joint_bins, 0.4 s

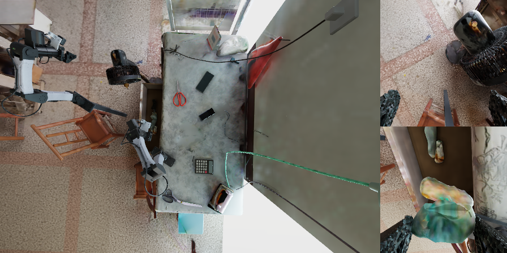R joints 64 75 60 -75 0 45, 87 -216 378, 0 0 -100, 32 -95 0, 64. L joints 13 76 98 -84 6 9, 272 445 559, 48 0 -88, 2 -100 2, 94. Camera 265 -482 1540, 4 3 -100, 55 -83 0

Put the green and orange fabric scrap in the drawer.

142 169 62 234 127 122 159 128 128 128 128 128 128 255
